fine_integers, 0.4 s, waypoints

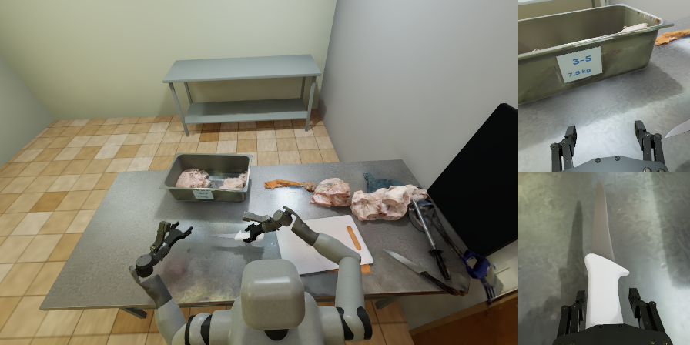R 444 108 70, 7 73 -68, 99 -10 0, 54. L 471 423 146, 88 -38 -29, -40 -92 -1, 72. Camera -113 27 1123, 69 0 -72, -4 -100 -3
44406,10781,6961,-18396,-16584,-7953,5357,47135,42261,14626,22967,-4886,17163,7240

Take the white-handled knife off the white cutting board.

44426,10978,2341,-18352,-16610,-7976,1250,47135,42261,14626,22967,-4886,17163,7240
